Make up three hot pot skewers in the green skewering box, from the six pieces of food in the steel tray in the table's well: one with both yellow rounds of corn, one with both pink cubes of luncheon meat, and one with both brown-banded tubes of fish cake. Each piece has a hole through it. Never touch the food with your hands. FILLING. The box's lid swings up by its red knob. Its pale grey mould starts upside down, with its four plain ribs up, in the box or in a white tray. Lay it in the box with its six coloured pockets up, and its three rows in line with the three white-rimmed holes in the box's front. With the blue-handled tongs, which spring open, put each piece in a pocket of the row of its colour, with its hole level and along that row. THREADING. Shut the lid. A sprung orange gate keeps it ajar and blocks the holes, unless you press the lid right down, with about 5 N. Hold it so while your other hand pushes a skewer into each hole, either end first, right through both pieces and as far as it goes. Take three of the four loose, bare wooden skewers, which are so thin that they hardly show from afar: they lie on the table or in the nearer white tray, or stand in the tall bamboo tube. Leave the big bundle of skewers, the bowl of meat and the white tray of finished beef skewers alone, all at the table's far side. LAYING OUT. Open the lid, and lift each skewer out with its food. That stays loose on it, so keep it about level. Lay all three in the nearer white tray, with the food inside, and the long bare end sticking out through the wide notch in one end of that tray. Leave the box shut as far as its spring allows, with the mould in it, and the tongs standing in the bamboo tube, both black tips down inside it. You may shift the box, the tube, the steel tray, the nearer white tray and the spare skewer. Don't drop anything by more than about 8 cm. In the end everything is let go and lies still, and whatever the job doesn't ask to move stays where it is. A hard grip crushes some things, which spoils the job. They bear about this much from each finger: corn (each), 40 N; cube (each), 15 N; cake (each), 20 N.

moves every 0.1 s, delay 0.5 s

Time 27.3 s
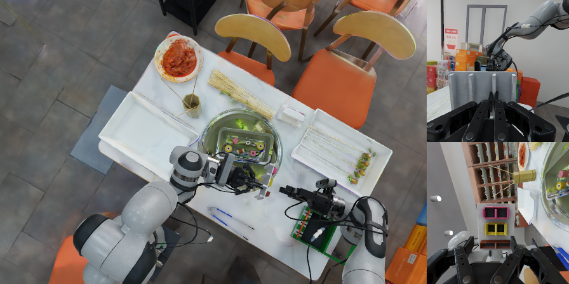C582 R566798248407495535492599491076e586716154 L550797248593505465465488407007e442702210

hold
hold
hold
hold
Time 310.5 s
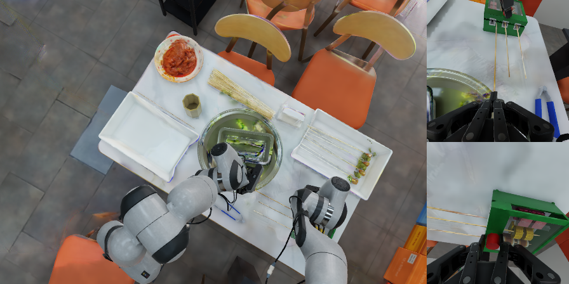C582 R603851207488586451597500477033e564713163 L548858245544579457454479414002e463714225

R500512496 L502505502
R500512496 L500504501
R500512496 L499502501
R500512496
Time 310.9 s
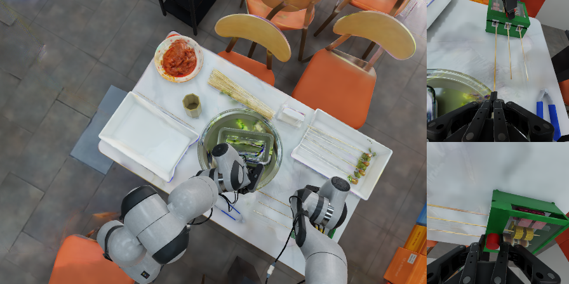C582 R603851207488586451597500477033e564713163 L550858246545579459456479413002e464714225

R500512496 L499498501
R500512496 L499498501
R500512496 L499498501
R500512496 L498498500
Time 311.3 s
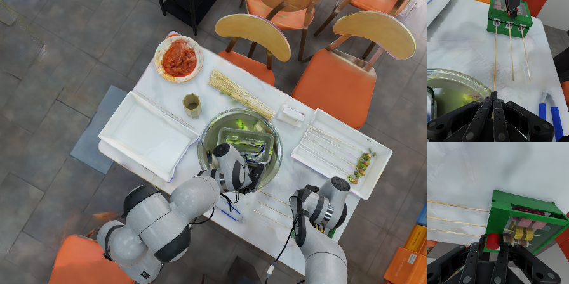C582 R603851207488586451597500477033e564713163 L550859246544579458456479413002e465715225

R500512496 L498498500
R500511496 L498498500
R500511496 L498498500
R500511496 L498498500
R500511496 L499498499
R500511496 L499498499
R500511496 L499498499
R500511496 L499498499
R500511496 L499498499
R500511496 L499498499
R500511496 L498499499
R500511496 L498499498
R500511496 L498500498
R500511496 L498500498
R500511496 L498500498
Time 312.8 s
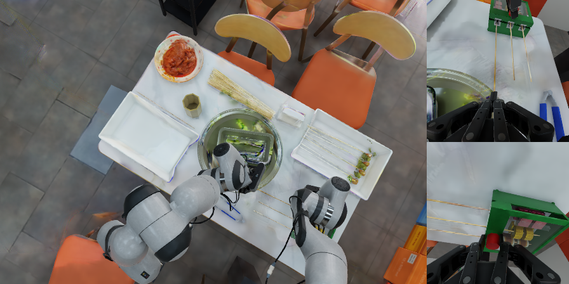C582 R603851207488586451597500477033e564713163 L550859246545579459456479412002e465715225

R500511496
R500511496
R500510496
R500510496
R500510496
R500510496
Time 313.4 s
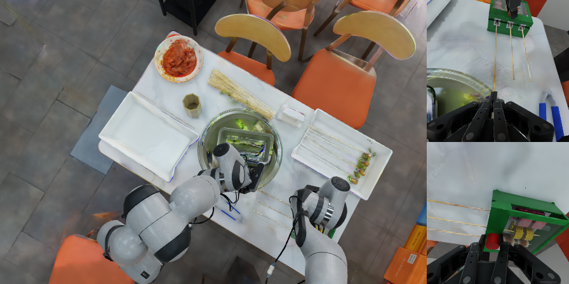C582 R603851207488586451597500477033e564713163 L550859246544579459456479413002e465715225

R500510496
R500510496 L501498502
R500510496 L502495503
R500510496 L502495502
R500510496 L502496502
R500510496 L501498502
R500510496
R500510496
R500510496
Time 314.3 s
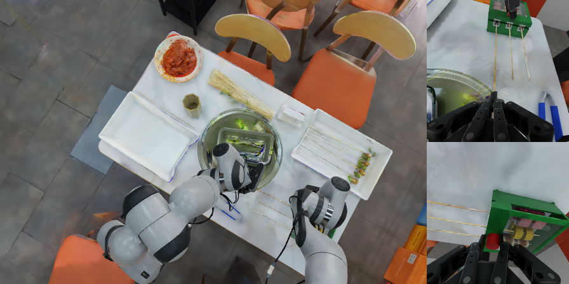C582 R603851207488586451597500477033e564713163 L550858246545579458456479413002e464714225

R500510496
R500510496
R500510496 L500504500
R500510496 L500506499
R500510496 L500506499
R500510496 L500506499
R500510496 L500506499
R500510496 L500506499
